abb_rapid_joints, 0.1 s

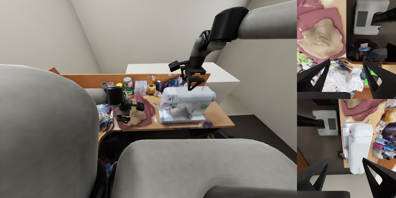R joints -101 57 -80 -117 22 50 -75, 420 -141 402, 0 0 -100, 100 0 0, 89. L joints -56 74 -75 -141 -6 59 -57, 352 192 210, 2 2 -100, -100 -3 -2, 89. Torso joints 659. Base. Camera 63 62 653, 70 -1 -72, -1 -100 0
T_ROB_R: MoveAbsJ [-100.8,57.0,-80.1,-117.3,21.5,49.6,-74.7], vmax, fine, tool0;
T_ROB_R: g_MoveTo 88.9;
T_ROB_L: MoveAbsJ [-55.6,74.0,-75.1,-141.1,-5.8,58.7,-56.6], vmax, fine, tool0;
T_ROB_L: g_MoveTo 89.1;
Set_torso [658.7];
Set_base [0.0,0.0,0.0];

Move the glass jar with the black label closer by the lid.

Set_base [9.8,0.0,0.0];
